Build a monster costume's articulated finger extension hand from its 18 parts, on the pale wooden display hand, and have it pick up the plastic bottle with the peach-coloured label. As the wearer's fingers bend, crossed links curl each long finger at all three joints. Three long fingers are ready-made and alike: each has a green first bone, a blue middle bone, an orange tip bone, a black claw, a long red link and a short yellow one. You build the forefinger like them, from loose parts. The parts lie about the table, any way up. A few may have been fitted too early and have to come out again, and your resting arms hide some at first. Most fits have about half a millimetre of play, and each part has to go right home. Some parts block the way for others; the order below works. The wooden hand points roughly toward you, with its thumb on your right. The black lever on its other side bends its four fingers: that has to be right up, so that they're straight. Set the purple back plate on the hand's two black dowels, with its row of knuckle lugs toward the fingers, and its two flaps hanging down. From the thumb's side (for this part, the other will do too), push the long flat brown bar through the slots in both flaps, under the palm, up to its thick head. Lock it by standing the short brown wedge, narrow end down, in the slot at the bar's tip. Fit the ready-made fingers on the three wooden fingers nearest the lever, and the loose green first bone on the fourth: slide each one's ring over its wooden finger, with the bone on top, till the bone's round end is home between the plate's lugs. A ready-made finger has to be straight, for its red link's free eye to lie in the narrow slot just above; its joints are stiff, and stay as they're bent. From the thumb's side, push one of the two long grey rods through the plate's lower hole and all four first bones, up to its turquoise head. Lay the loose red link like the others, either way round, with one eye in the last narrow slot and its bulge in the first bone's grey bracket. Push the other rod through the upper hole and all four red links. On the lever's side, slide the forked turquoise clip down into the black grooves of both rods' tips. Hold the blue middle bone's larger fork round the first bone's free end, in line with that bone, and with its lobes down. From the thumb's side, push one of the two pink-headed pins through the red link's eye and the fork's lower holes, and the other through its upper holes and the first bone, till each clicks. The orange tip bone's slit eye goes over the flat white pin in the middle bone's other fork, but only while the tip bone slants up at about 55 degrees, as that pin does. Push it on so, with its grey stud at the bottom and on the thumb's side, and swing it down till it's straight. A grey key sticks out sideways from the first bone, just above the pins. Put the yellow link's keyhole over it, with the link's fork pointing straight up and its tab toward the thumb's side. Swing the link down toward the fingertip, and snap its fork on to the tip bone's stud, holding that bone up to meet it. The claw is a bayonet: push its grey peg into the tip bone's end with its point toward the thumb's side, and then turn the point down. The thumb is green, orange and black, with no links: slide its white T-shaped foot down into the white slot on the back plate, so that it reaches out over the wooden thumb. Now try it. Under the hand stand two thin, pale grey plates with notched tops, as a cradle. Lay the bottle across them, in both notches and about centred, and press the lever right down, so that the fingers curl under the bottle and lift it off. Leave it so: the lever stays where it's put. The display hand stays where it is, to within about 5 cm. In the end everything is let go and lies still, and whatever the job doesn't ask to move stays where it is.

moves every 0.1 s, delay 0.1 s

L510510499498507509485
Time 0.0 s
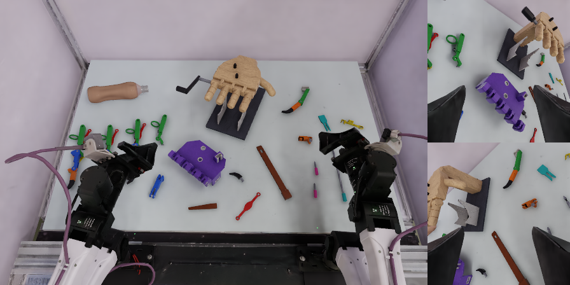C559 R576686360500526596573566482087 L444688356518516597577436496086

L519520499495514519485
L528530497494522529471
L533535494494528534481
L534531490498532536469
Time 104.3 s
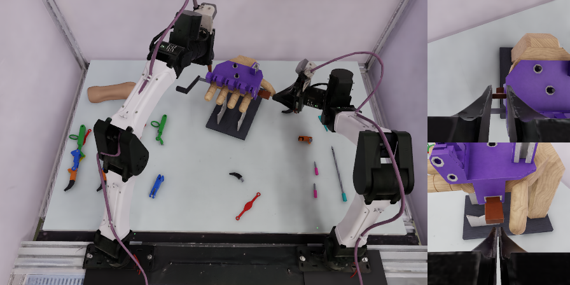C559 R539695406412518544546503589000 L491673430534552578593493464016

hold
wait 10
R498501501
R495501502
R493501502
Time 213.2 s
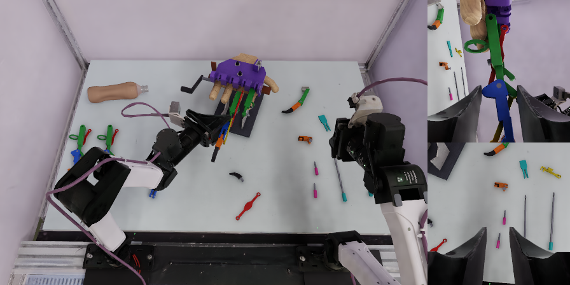C559 R572673354493557582600503506028 L503687378568495573502400492043

L500495501
L500495501
L500495501
L499493500
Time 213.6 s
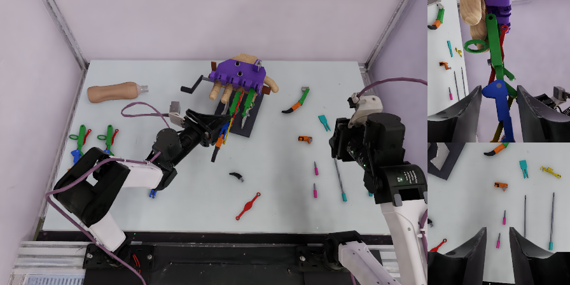C559 R572673354493557582600503506028 L503687378568495573502400492043

L499490499
L499490499
L499491499
L500495500
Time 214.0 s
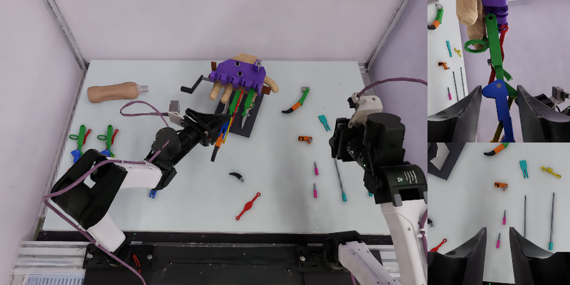C559 R572673354493557582600503506028 L503685378568495573502400492043

L500498500
hold
L500498500
L500497500
L500497500
L500498500
L500498500
L500498500
L500498500
L500498500
L500498500
L500498500
L500498500
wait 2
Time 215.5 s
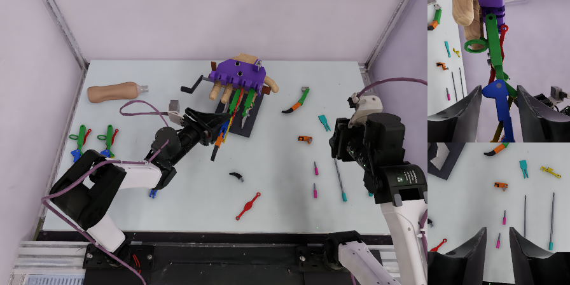C559 R572673354493557582600503506028 L503685378568495573501400491043

hold
hold
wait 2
L500504501499501498490
L499506502499502496490
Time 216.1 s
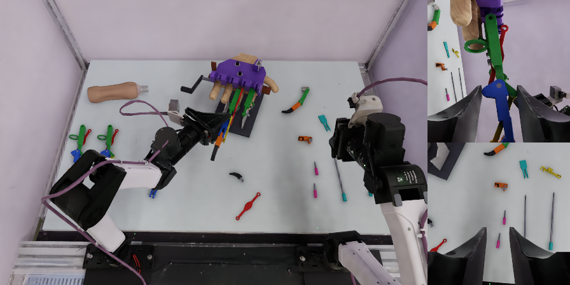C559 R572673354493557582600503506028 L503684378568494573501400491043

L499507502499502496490
L502510503498502498490
L504510503498502499490
L505508502498503500490
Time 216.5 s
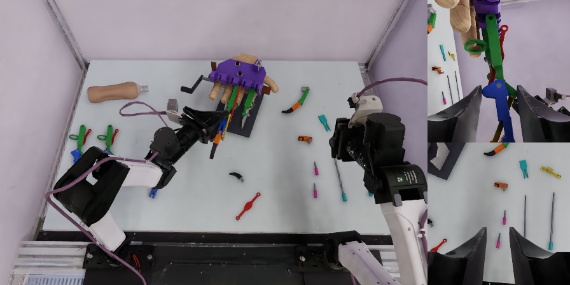C559 R572673354493557582600503506028 L502684380567491573497401490043

L504508501498502500490
L503508500498502501490
L503509499497502501490
L503510499497502501490
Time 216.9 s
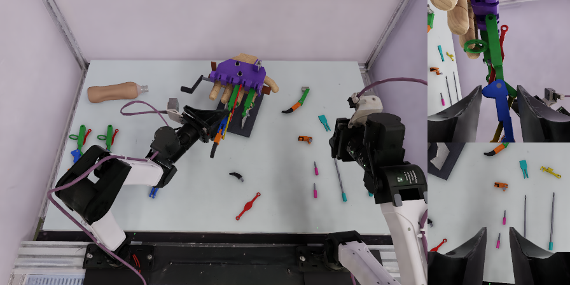C559 R572673354493557582600503506028 L502683380568490573496401489043

L503510499497502501490
L503509499498502501490
L502508500
L501504500
hold
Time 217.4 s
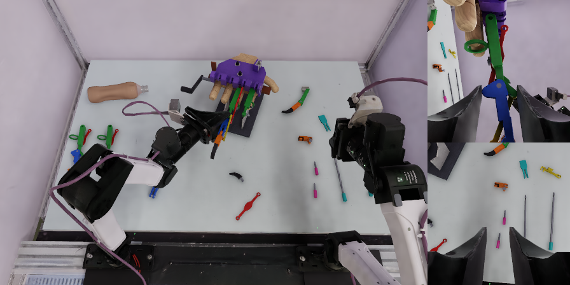C559 R572673354493557582600503506028 L503686380569492572497400491043

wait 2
L500499501
L500499503
L501499504
L502499505
L502500504
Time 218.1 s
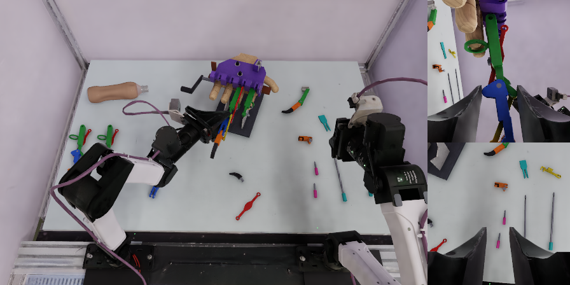C559 R572673354493557582600503506028 L503686381569491572497400491043

L502501504
L502500505
L502500506
L502500506
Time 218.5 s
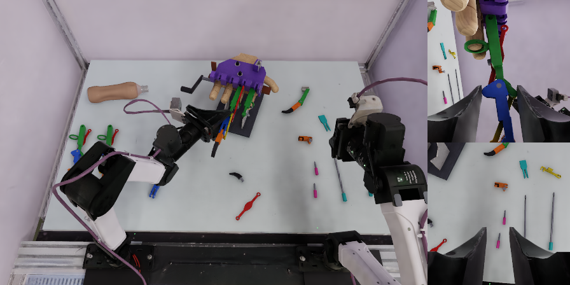C559 R572673354493557582600503506028 L504686382569491572497400491043

L502499506
L502499506
L502498506
L502498507
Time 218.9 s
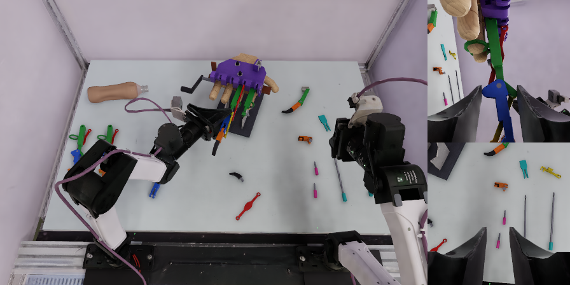C559 R572673354493557582600503506028 L504686383569492572497400491043

L502498507
L502498508
L502498508
L502498506
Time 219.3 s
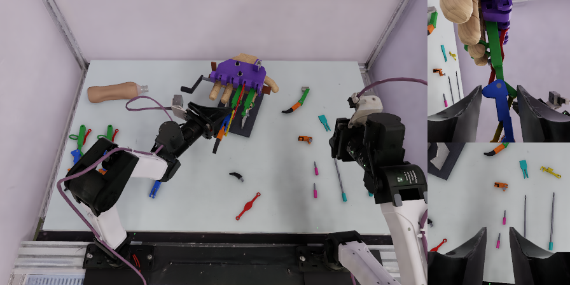C559 R572673354493557582600503506028 L505686385569492571497400491043

L501498504
L500498503
L500498503
L500498503
L500498503
L500498503
L500500500
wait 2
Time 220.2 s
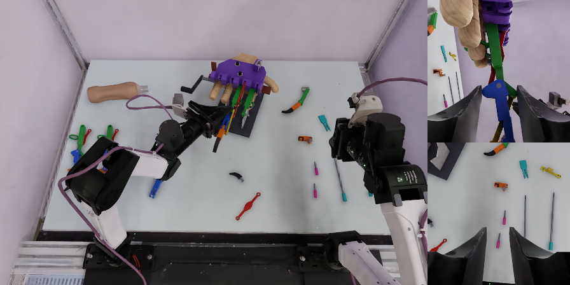C559 R572673354493557582600503506028 L505686385570492571497400491043

hold
L500500500500500500520
L500500500500500500520
L500500500500500500519
L500502499
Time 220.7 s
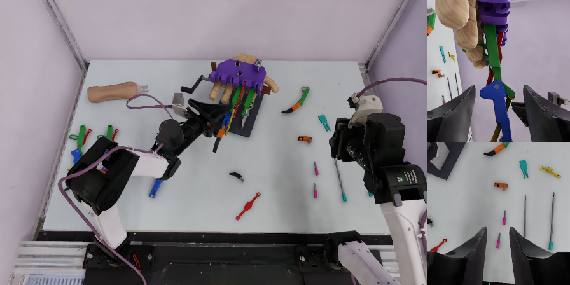C559 R572673354493557582600503506028 L505685386570491571496401491061

L500505499
L499505499
L500505499
L499505499
L500505499
L500505499
L500504499
L500504499
L500504499
L500504499
L500504499
L500503499
L500502499
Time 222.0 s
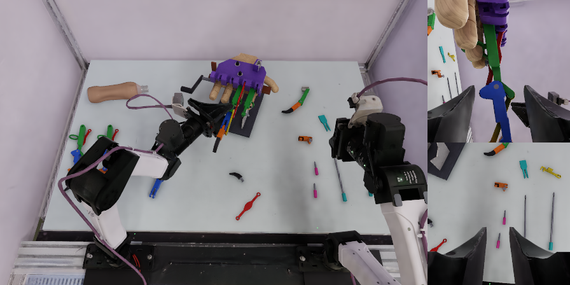C559 R572673354493557582600503506028 L505686386570491571496400491062

hold
hold
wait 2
L491500497
L483501494
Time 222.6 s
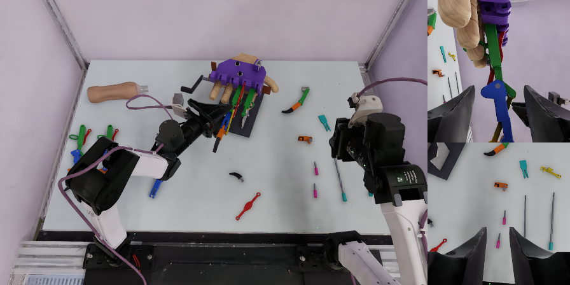C559 R572673354493557582600503506028 L505686385570491571497400491062

L474500492
L468490492
L463488494505499502500
L462485494508498505500
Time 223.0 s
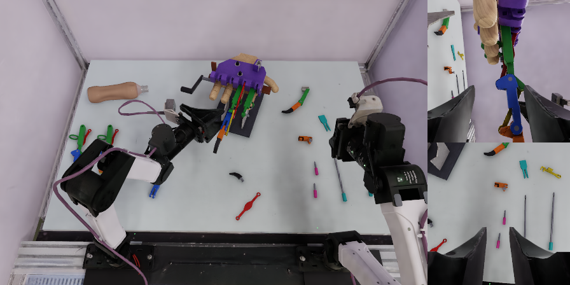C559 R572673354493557582600503506028 L497691384568496573499400496062

L458489499513494515500
L453497503516490526500
L447507505517486536500
L443515504516485542500
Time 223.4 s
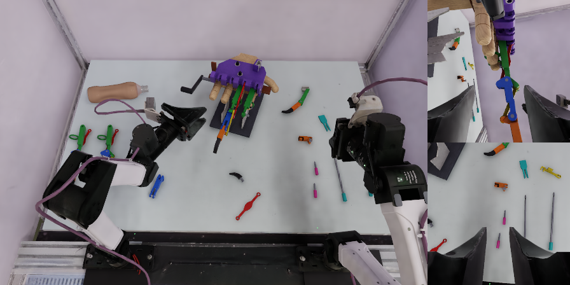C559 R572673354493557582600503506028 L483689386561497579512402487062

L439523500514485547500
L436529498512485549500
L432535495509486551500
L430539492506487551500
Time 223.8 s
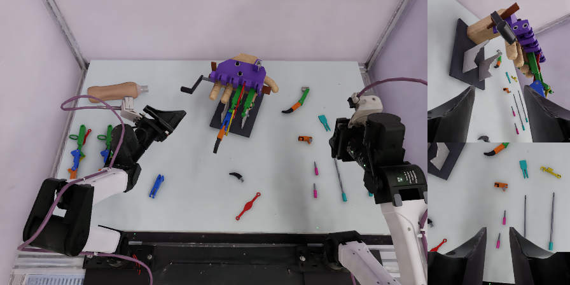C559 R572673354493557582600503506028 L464692386547506588551417479062

L429541489503489550500
L429543487502491548500
L430544485500494545500
L432544484498497542500
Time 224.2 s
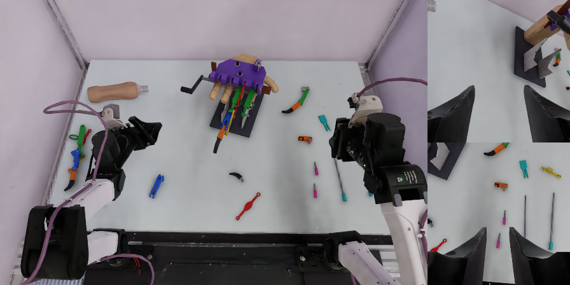C559 R572673354493557582600503506028 L442703384527519594584448487062

L437542481498500536500
L441539480499503532500
L446538477499505527500
L451535478500506524500
